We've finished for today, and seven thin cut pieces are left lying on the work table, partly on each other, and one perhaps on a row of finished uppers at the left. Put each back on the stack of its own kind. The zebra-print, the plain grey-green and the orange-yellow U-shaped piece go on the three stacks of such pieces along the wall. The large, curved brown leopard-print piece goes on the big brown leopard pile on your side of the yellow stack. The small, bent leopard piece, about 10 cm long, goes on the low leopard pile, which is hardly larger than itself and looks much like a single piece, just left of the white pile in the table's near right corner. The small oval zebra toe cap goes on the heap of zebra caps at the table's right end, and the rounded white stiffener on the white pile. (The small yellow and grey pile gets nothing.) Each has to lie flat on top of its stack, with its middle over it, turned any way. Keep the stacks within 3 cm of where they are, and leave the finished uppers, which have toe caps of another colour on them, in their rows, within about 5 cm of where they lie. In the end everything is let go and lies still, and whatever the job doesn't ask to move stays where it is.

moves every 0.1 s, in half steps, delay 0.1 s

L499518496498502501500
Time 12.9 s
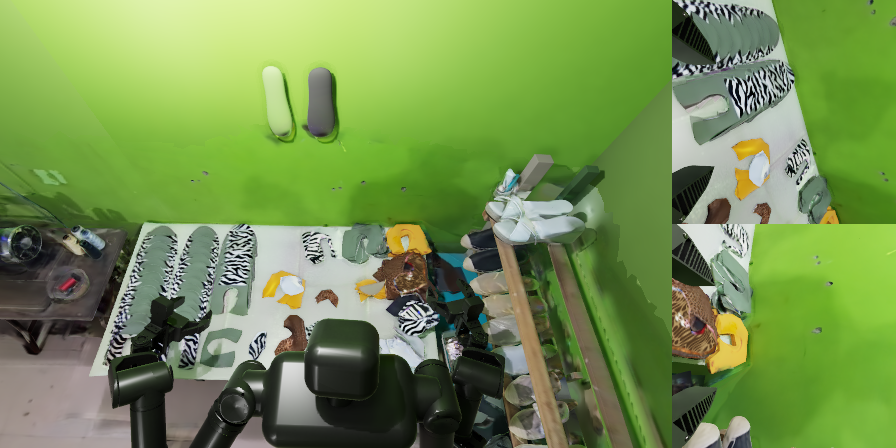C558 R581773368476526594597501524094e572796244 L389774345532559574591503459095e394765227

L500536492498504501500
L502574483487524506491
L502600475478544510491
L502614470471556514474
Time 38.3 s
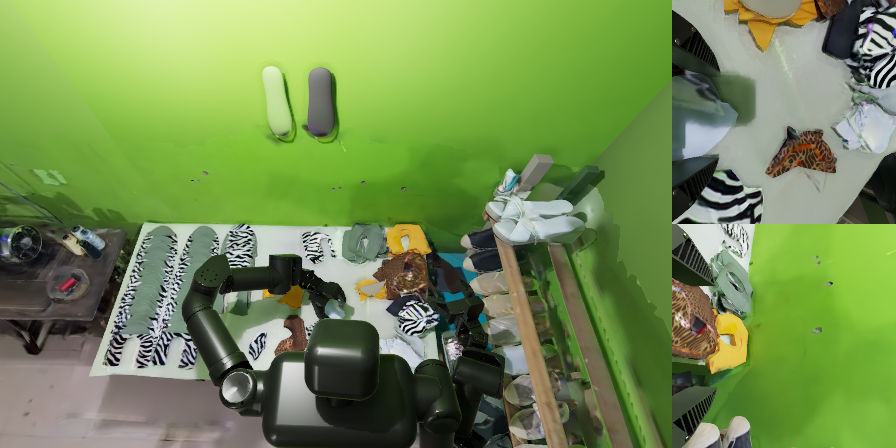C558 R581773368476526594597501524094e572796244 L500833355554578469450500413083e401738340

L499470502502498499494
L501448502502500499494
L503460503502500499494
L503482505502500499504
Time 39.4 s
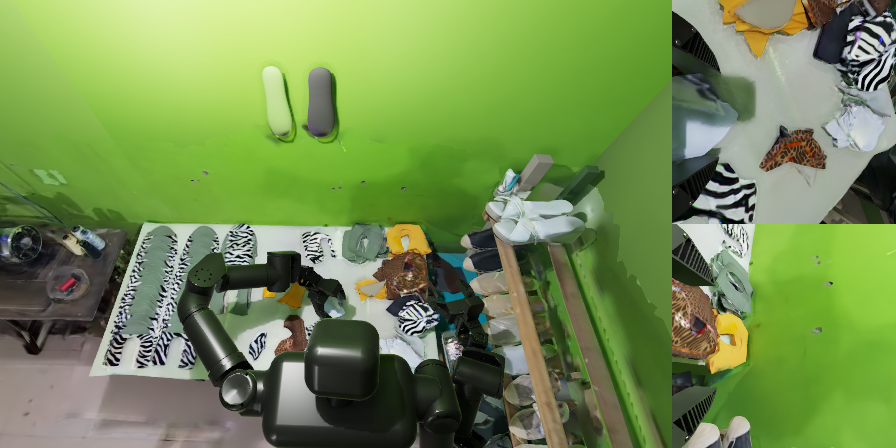C558 R581773368476526594597501524094e572796244 L500826355554579470452500412082e401735340

L565478464501490498500
L592478451501480498500
L612480431497472497500
L619482427497466495500
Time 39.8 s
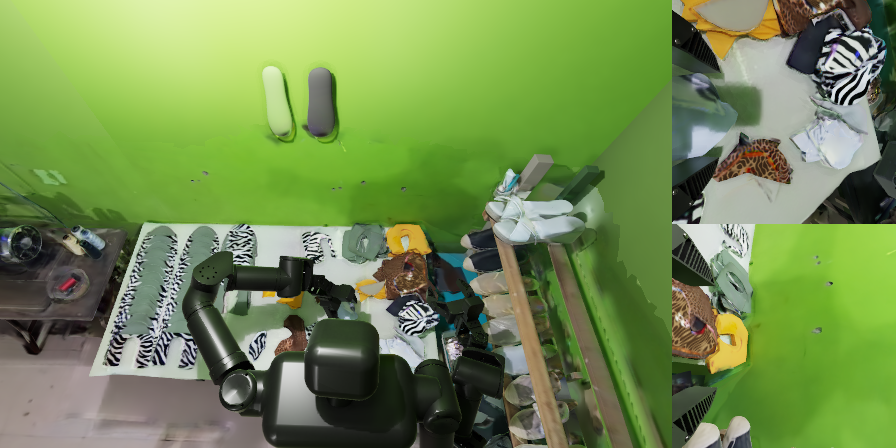C558 R581773368476526594597501524094e572796244 L517822347559578480467501406083e407736343

L620482423498464494500
L620482423498462494500
L622482422498464492500e596578512
L621484424498464492500e608588502
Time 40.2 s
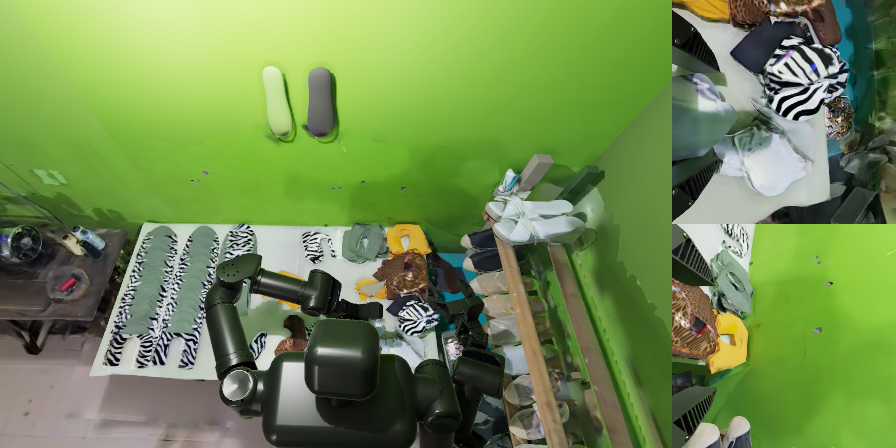C558 R581773368476526594597501524094e572796244 L541819334566576499496502400083e423746347

L608492432496470493500
L599502438497476495500
L574522458499480496500
L554536463498488499500
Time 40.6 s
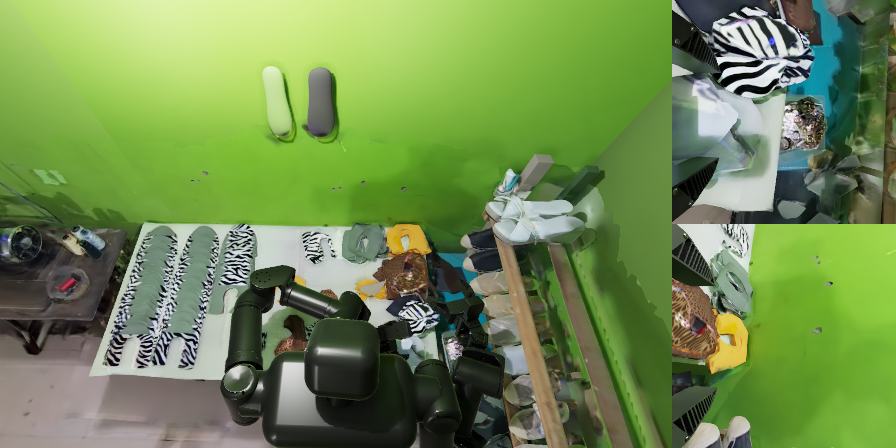C558 R581773368476526594597501524094e572796244 L561819322568573511515501401083e441759345

L523546484498494501500
L510538491e507540480
L501524498e498528486
L499508496
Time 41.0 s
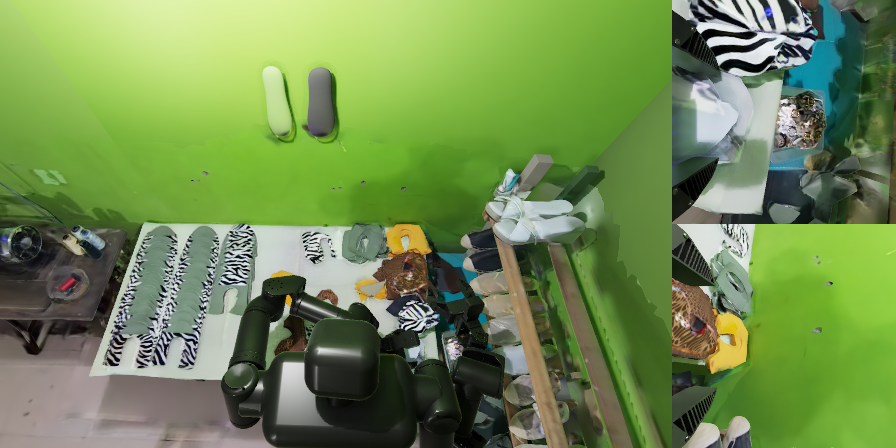C558 R581773368476526594597501524094e572796244 L564826320567573512518501402083e446765342

hold
hold
hold
L501500502500498500514
L501498502500500500512
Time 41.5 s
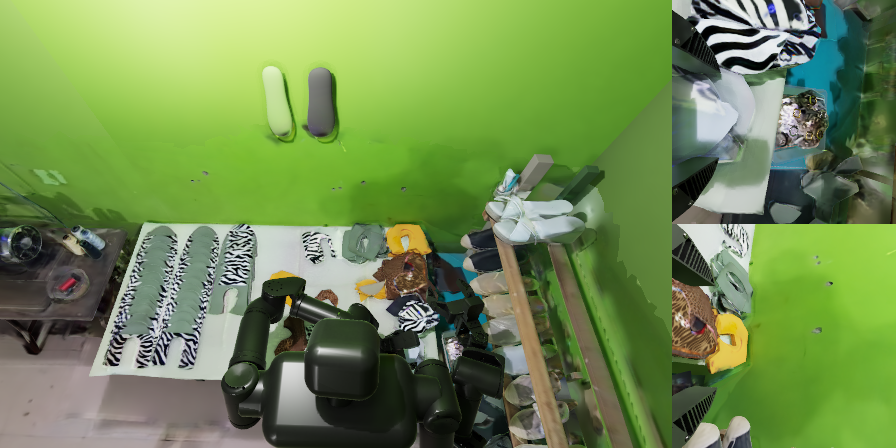C558 R581773368476526594597501524094e572796244 L564826320567573513518501402084e446766342

L489480499500502500510
Re525482479 L475462500500504500505
Re532478473 L433462503502518499500
R506506498 L395470503502528499500e388460513
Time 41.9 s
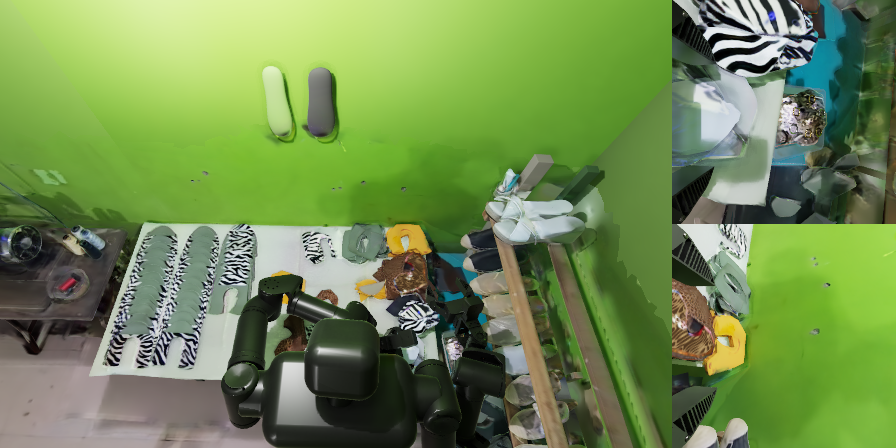C558 R581773368477526594597501524094e574795242 L558820319568573507511499401095e437762343

L368488508502536501500e357452501
Re527480478 L363496499502544499500
R476506504e530474471 L354504504502546501495
R458520507498498499500 L352506498501548502495
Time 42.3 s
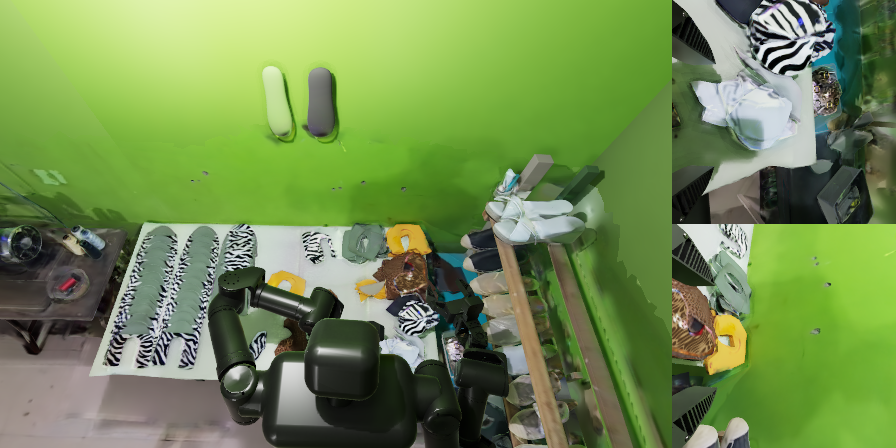C558 R581774368478526594597500523094e577793240 L530819319568572487480500402094e411752340

R407530515494488500500 L354506502502552501493
R379536520492482500500 L353508500501554502495
R357540522491476498494e556492531 L354510502501554502494
R355544522489474497494e561496552 L353512506501552502500
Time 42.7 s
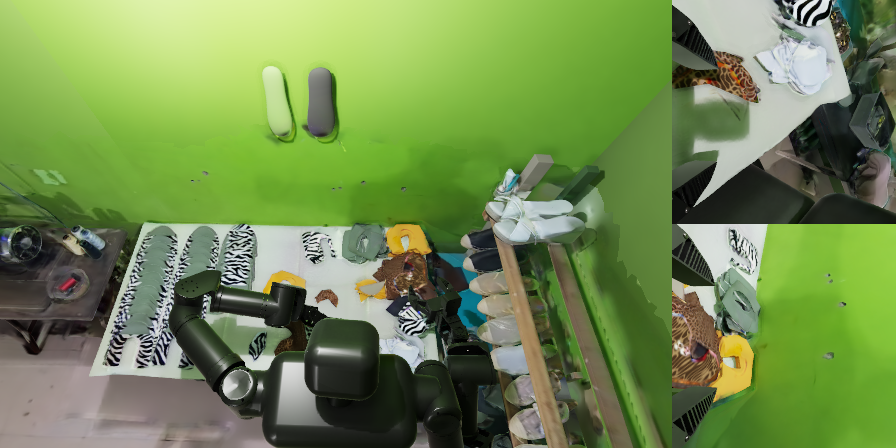C558 R560781372469532590595500532094e581793244 L501819318557572461442501418087e389741330

R352550521487470497487 L353512506501552502494
R353548523487470497489 L355512508501554502500
R355550522486470495485 L357510507501552502500
R355548522486470493490 L357510507501550502500
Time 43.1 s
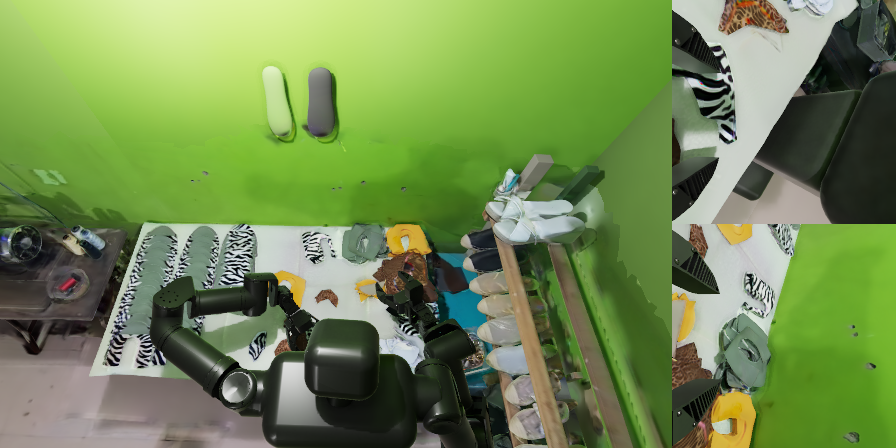C558 R531791377453541578586501551080e587795262 L471820318536573441414501449082e381738321

R357550522485468491486 L355510508500546500500
R359548521487468491490 L357510507500544500500
R361550521489468489486 L367514506501538502500
R358552519489468489490 L381516503501532502500
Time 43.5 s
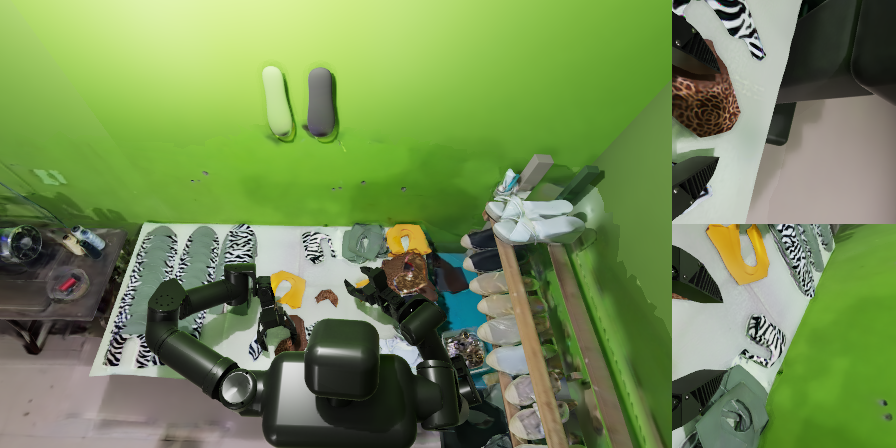C558 R502800382441551562572500569065e582797287 L442822319514573433402501480082e379738319

R361554521489470489488 L405524500501522502500
R364556520489472489492 L425534499501516502500
R366558519489474489495e445462604 L454536498498508501500
R367558521491476488500e439456599 L477536498
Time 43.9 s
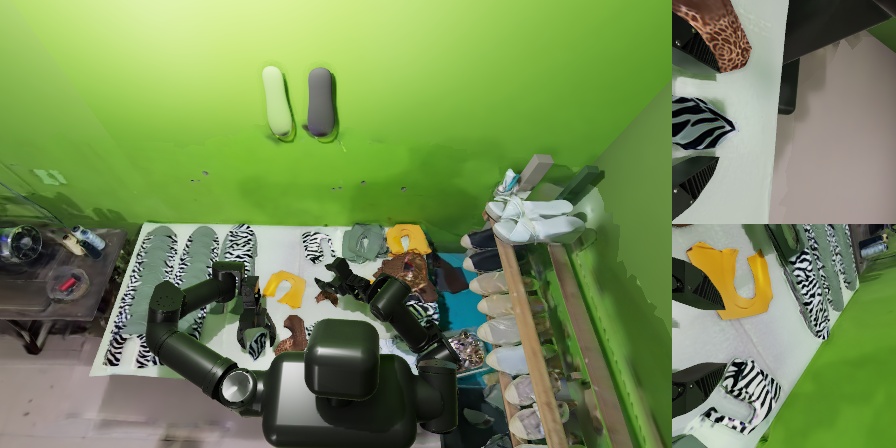C558 R473810387433560545556500583054e570792309 L426827319506573432400501493082e379740318

R381560521493480487500 L491522498
R391560519493482489500 L498508501
R421564515494488493500
R445566512495494495500
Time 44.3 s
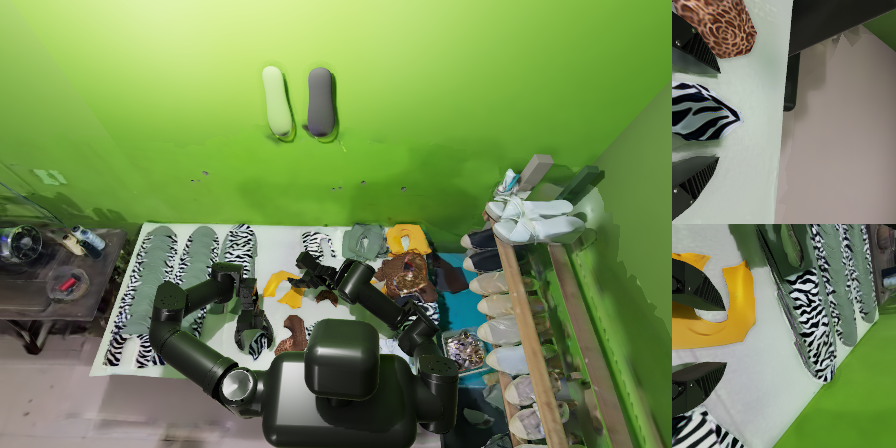C558 R449819391432565533543499590054e557785323 L425830318505573432400501493082e380742319

R475564507495500497500
R488552503e498492509
R502536501e510494508
R511522503
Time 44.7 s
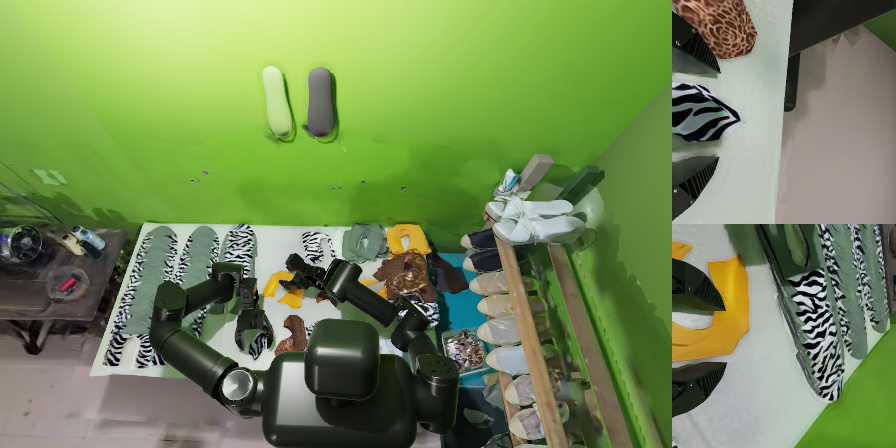C558 R444827391432567531541499591054e552783326 L425830319505573432400501493082e380742319

R511512503
R511512501
R511512501
R506510500
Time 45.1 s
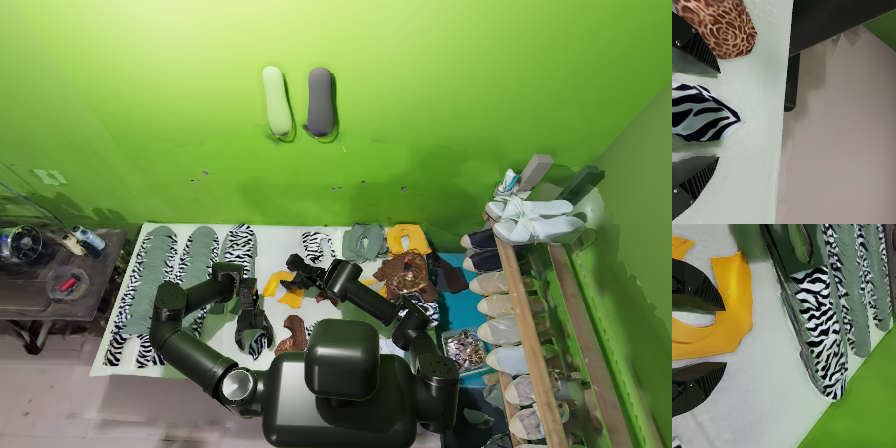C558 R445828392433567532542499591054e553782326 L425830319505573432400501493082e380742319

R502504499
hold
hold
hold
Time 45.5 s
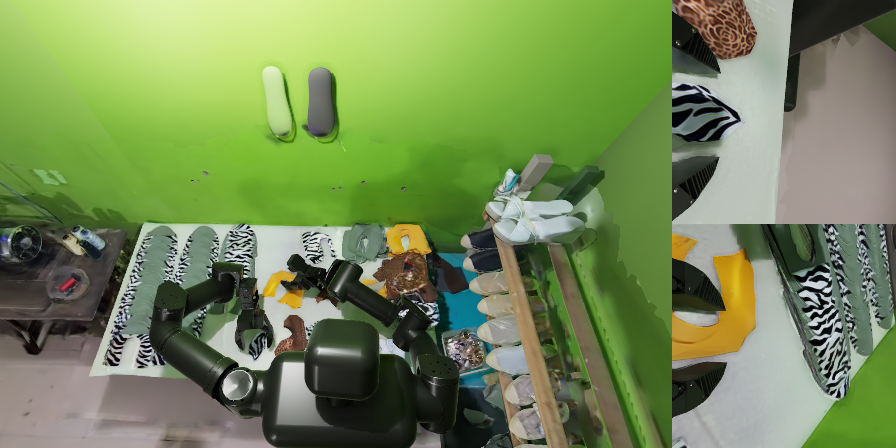C558 R446829392433567532543500590054e553782326 L425830319505573432400501493082e380742319

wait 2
R505504503496500501500
R510508506494500502500
R512508507494500502500
R505508505
R501510504e509488512
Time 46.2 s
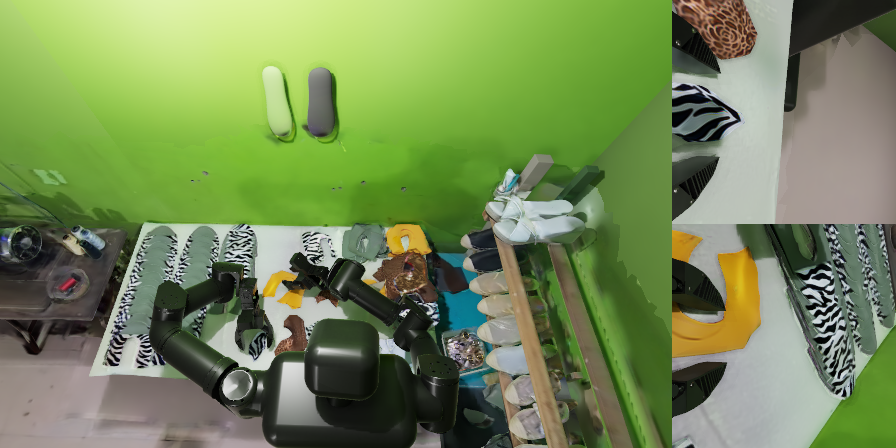C558 R447830392432567529542504590054e554782326 L425830319505573432400501493082e380742319

R500510500e512486513
R504508501503500497500
R504508501
R504508499503500497500
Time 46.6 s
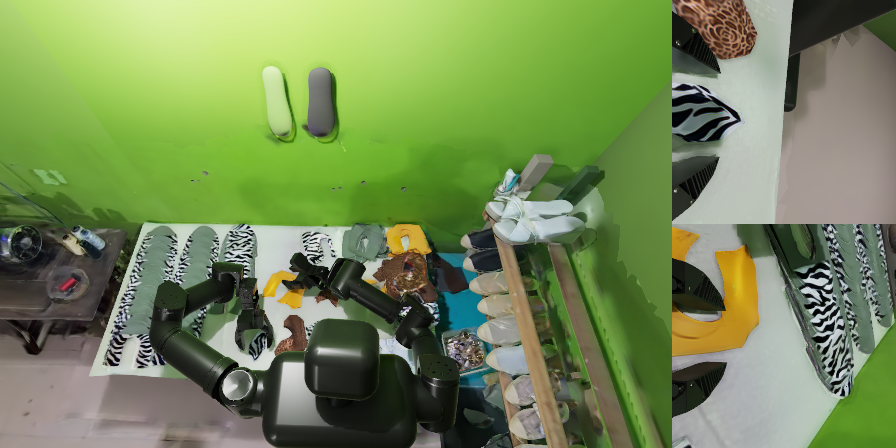C558 R447830393431566530543503590054e556780328 L425830319505573432400501493082e380742319

R504508499
R503508497501498496500e507490511
R503508497503500495500e509488512
R504508499
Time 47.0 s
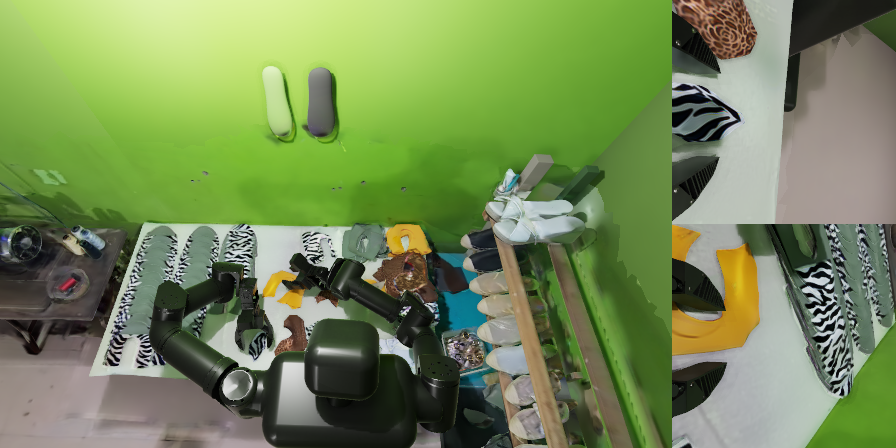C558 R447830393432567531543501590054e556780328 L425830319505573432400501493082e380742319

R503508497
R500500500500500500500
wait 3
R504502499500500500494
R506502498502500499494
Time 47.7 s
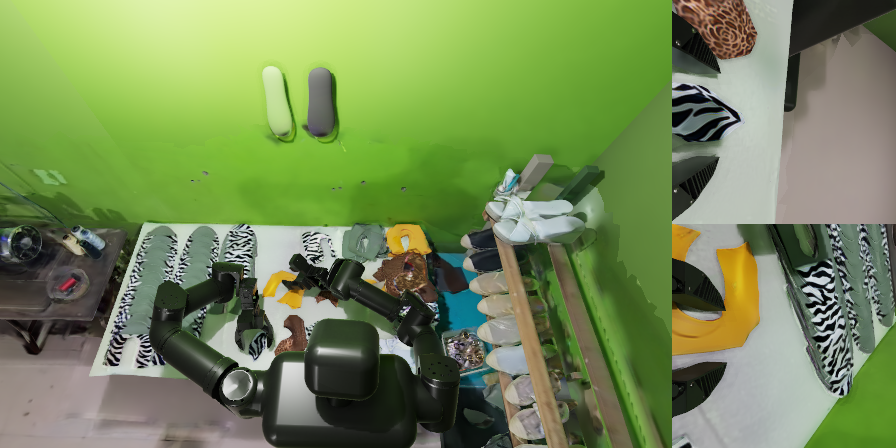C558 R447830393432566532543501590053e557779329 L425830319505573432400501493082e380742319

R506500498502500499488
R504500499499500498488
R502502499499500498488
R502502501501500498488e507486511
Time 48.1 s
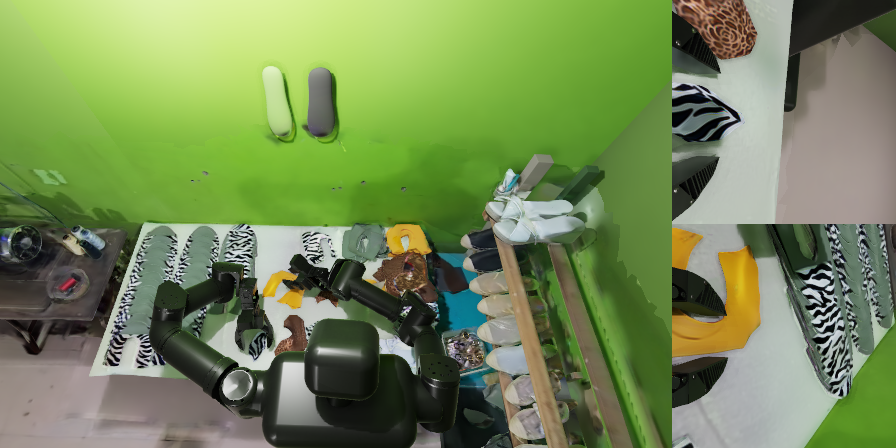C558 R447830392432566531542501591040e558779329 L425830319505573432400501493082e380742319

R503496503502502499488e510484514
R505490503501500498488
R502468501502500499494
R499446502502500499494
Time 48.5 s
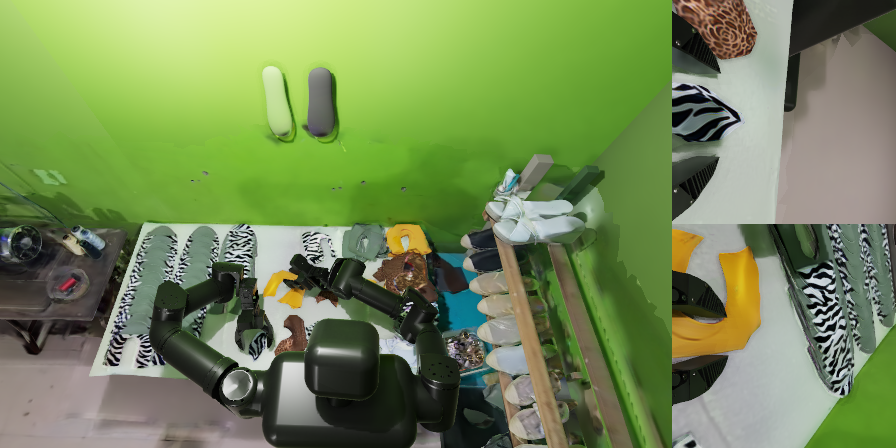C558 R448829392434568531543500590039e558777331 L425830319505573432400501493082e380742319

R493452504501500504494
R491470505501500504504
R493490498
R492490500
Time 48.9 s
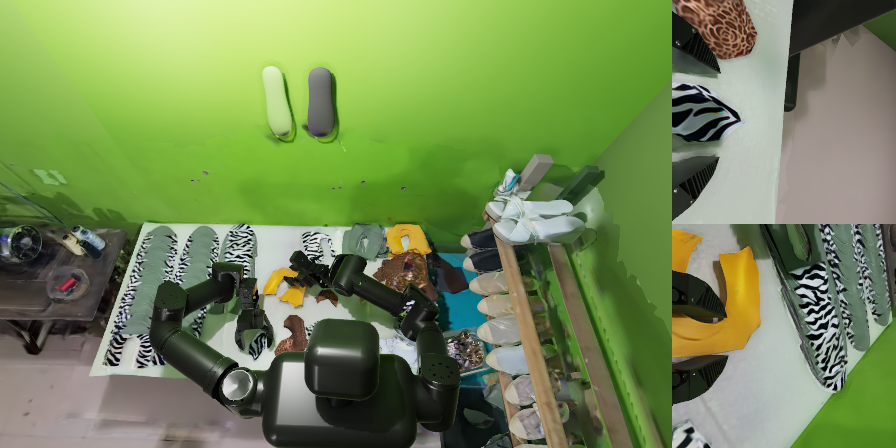C558 R449825392434568531543500590039e559775332 L425830319505573432400501493082e380742319

R492488500
R492488500
R494492500
R496494499
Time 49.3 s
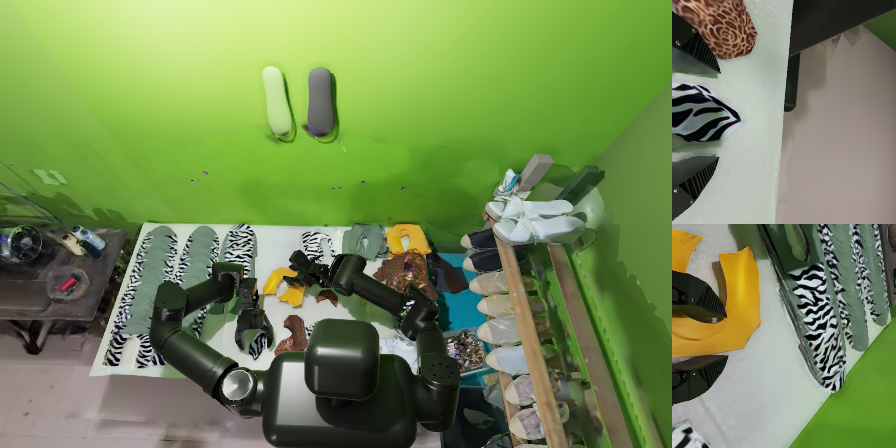C558 R448823393433567532543500590039e559775332 L425830319505573432400501493082e380742319

R498498499
hold
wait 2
R520490505500502500507
R542482510500504500500
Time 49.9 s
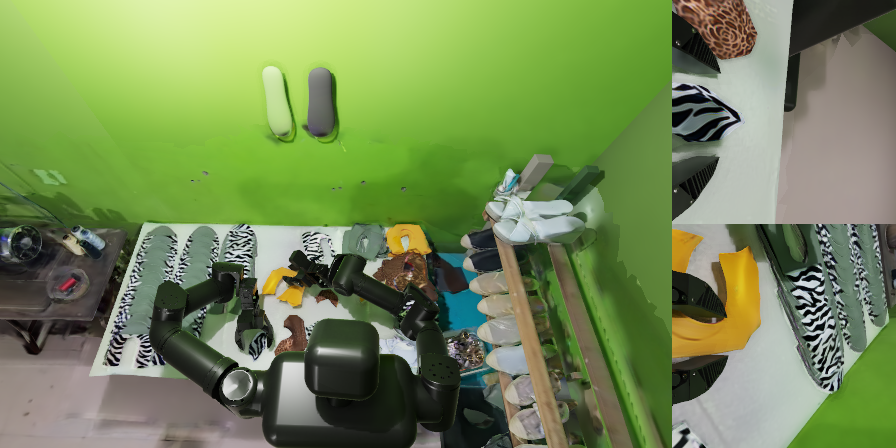C558 R448823392433567531543501590039e561775332 L425830319505573432400501493082e380742319

R583478525502518499500
R609478529502528501500
R630482530501536502500
R636482530501540502500
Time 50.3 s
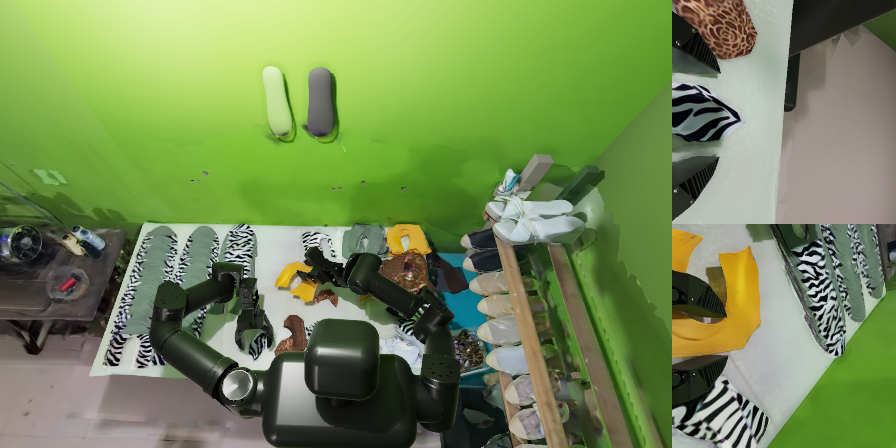C558 R469818398440567544559499581040e572778327 L425830319505573432400501493082e380742319

R639482531501544502500
R639482533501548502500
R639484533501550502500
R641484531501552504500e510542437
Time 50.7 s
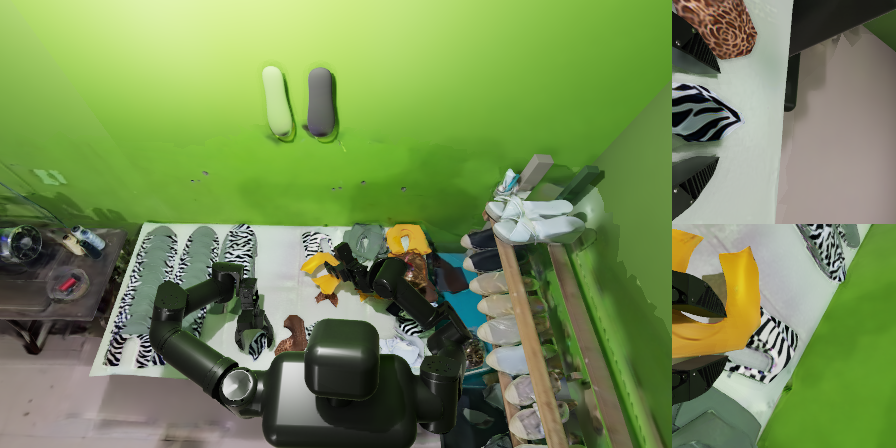C558 R497814405458566563582499557040e581784316 L425830319505573432400501493082e380742319

R641484531501554502500e497542441
R638484529501554502500
R639482531503554503500
R641484531502554501500
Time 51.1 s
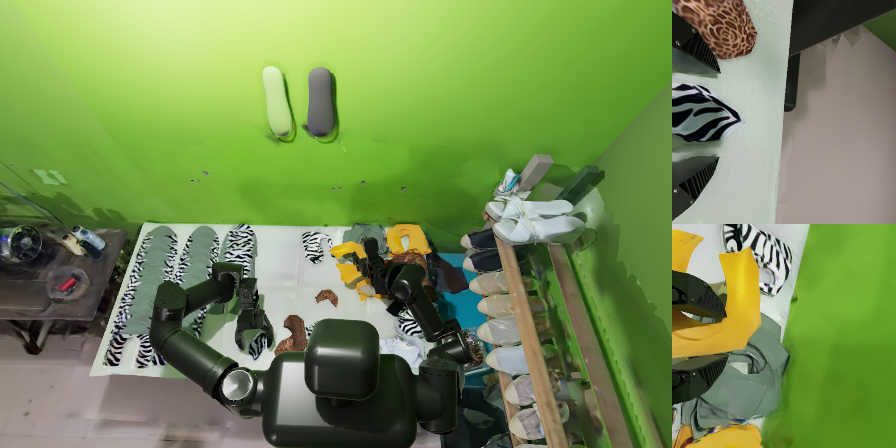C558 R527810412485564575598499521040e582790308 L425830319505573432400501493082e380742319

R638486529501552502500
R639486531501552502500
R643488530501548502500
R638486529501544502500
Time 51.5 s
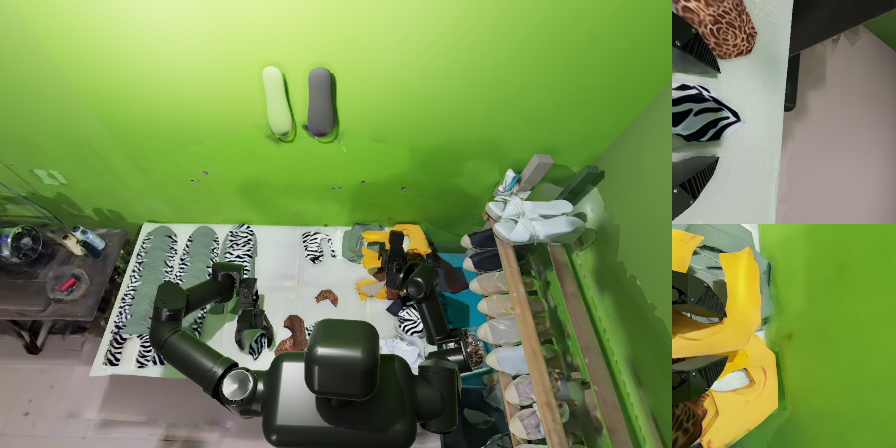C558 R555807418512563577599500485040e581792305 L425830319505573432400501493082e380742319

R631500527500540500500e498498507
R617512527502534499500e502496506
R581540518500524500500
R554556510500518500500
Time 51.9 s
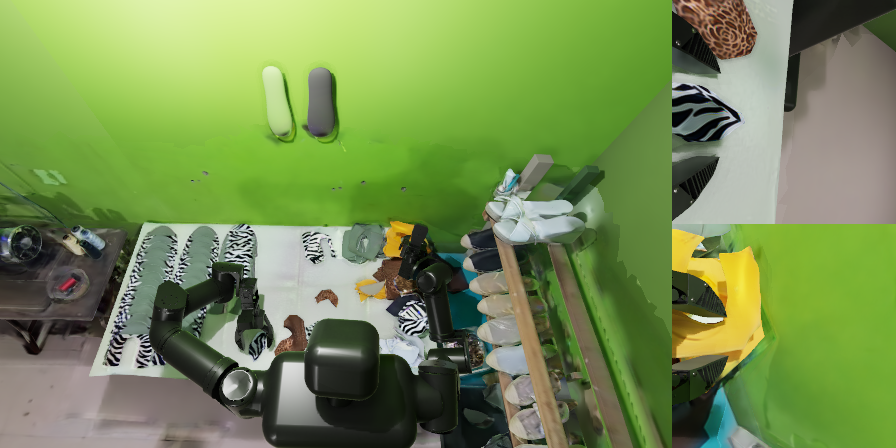C558 R578808424530562572592500461040e581791305 L425830319505573432400501493082e380742319

R527558501498508501500
R510550497
R506526498
R503512497
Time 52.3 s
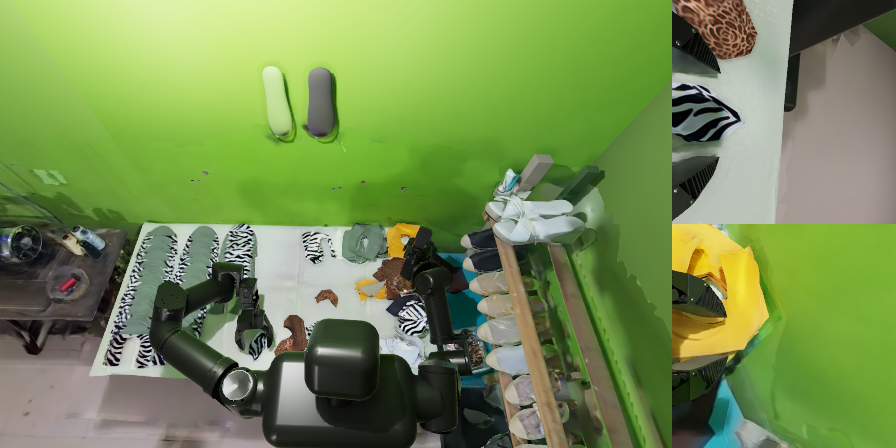C558 R581817424533562571591501458040e582792304 L425830319505573432400501493082e380742319

R503504497
R503504497
R503504497
hold
hold
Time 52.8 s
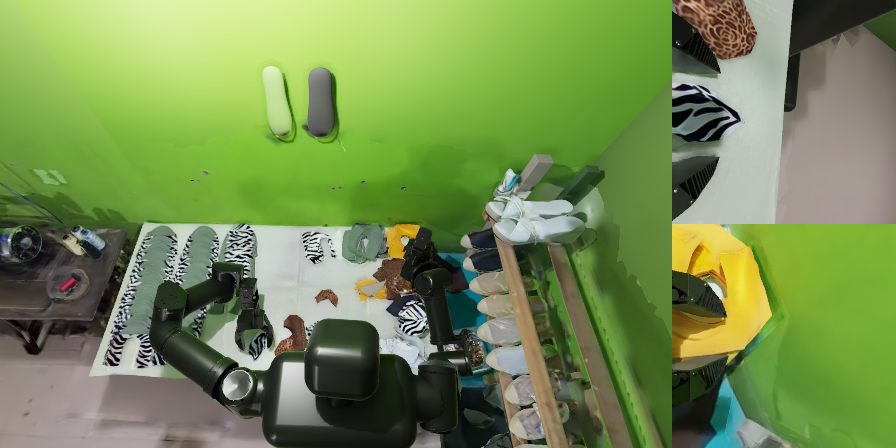C558 R581818424533563571591500458040e582792303 L425830319505573432400501493082e380742319

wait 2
L503498503501496502500
L504498507499492504500
L505496509499490504500
L501498510499490504500
L500498506499494504500
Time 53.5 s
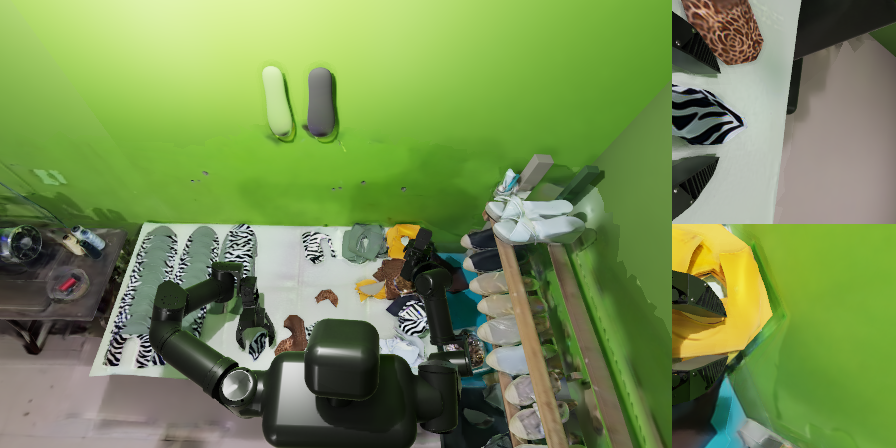C558 R581818424533563571591500458040e582792303 L426830320508573432401499487082e380741319

L499504502501492502500
L500506500500490500500
L498508499500488500500
L498506499500488500500
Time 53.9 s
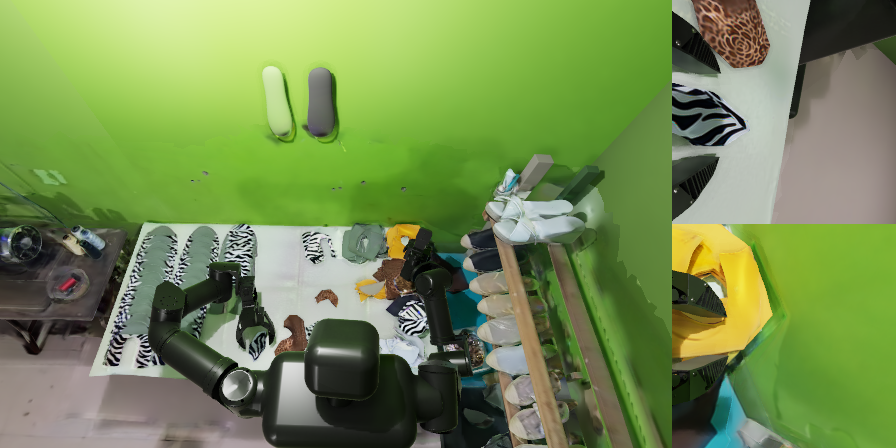C558 R581818424533563571591500458040e582792303 L426831321511573432402498481082e379741318

L498506499501494502500
L498508501
L500508500
L500506500
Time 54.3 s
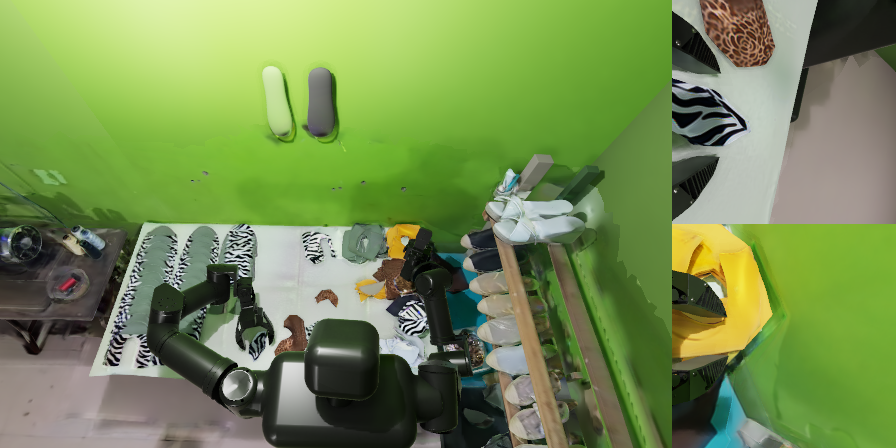C558 R581818424533563571591500458040e582792303 L426832321513573433402497479082e379742318

L500504500499500498500
hold
L500502500501500498500
L500504500
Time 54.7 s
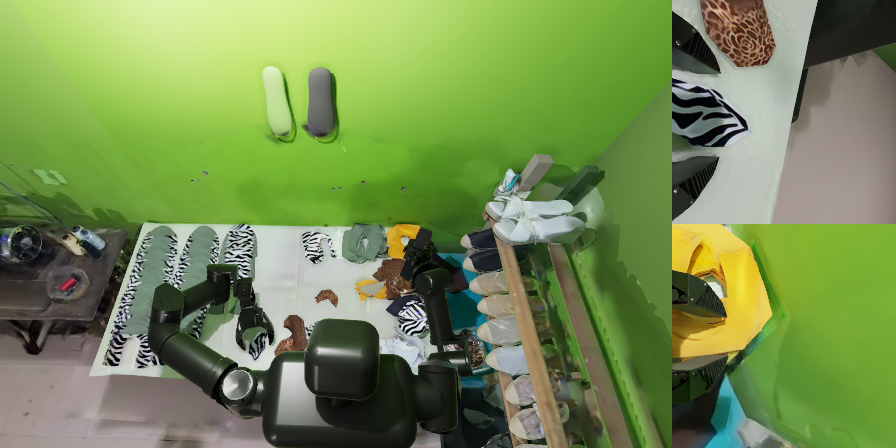C558 R581818424533563571591500458040e582792303 L426833321513573433402499479082e379742318

L498504501499498498500
L498504501499498496500
L500500500500500500500
L500500500500500500500
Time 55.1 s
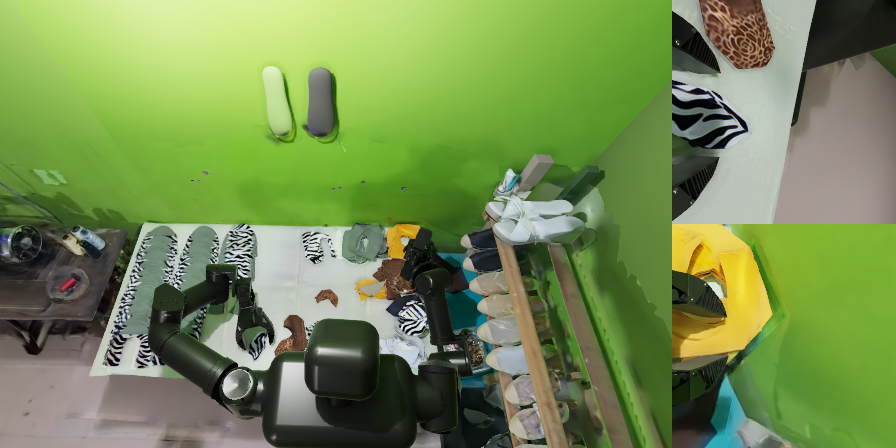C558 R581818424533563571591500458040e582792303 L426833321515572433402501479082e379742318

hold
hold
L499498502500500500494
L500496506499500502494
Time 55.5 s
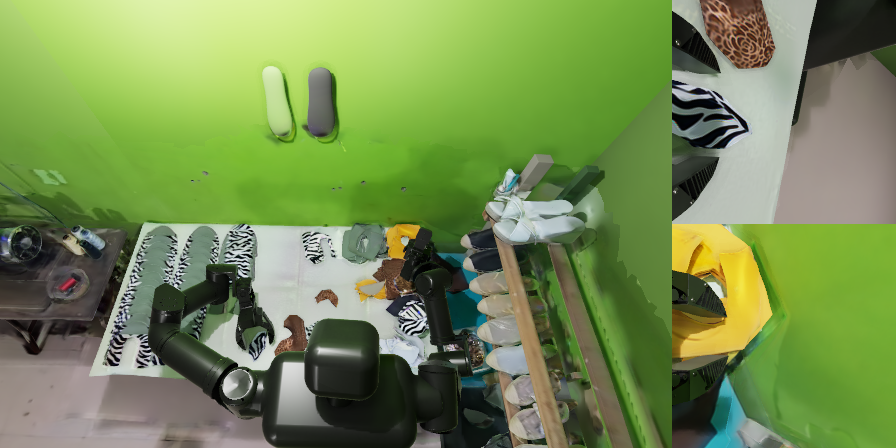C558 R581818424533563571591500458040e582792303 L426832321515573433402501479081e379742318

L498496509499500502494
L498496507500500500488
L499496502500500500488
L500498500500500500488
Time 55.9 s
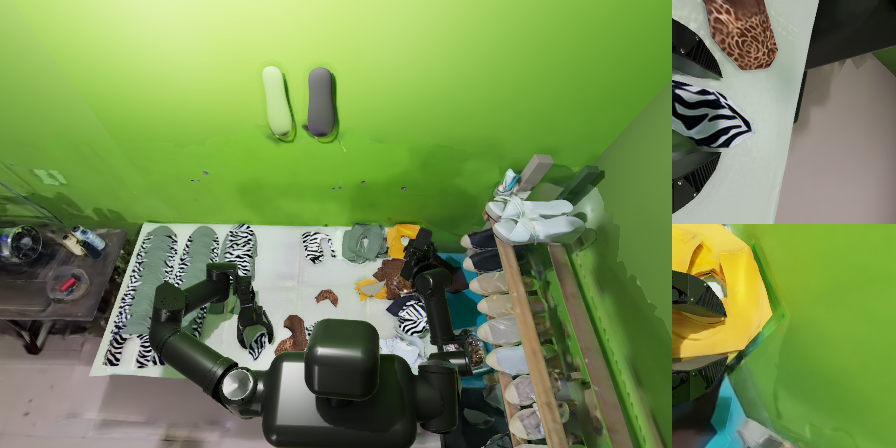C558 R581818424533563571591500458040e582792303 L426832322514572433402500479070e379742319

L500500500500500500488
L499500498500498500488
L499494498500498500488
L499488498500498500494
